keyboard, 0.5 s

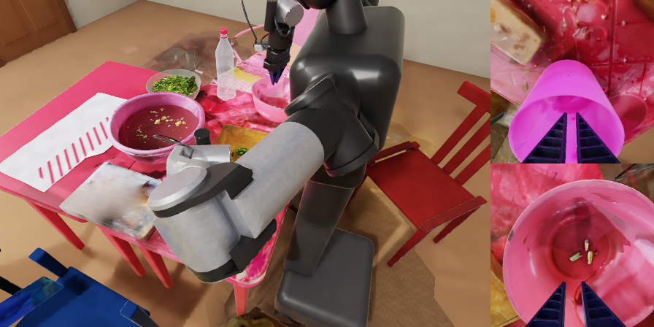R 125 635 1003, -9 99 8, 69 0 73, 19. L -81 723 386, 1 100 -1, 93 -1 36, 12. Camera 793, 1 75 66, 100 -1 0

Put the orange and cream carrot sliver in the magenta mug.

L> r78 w1 z28
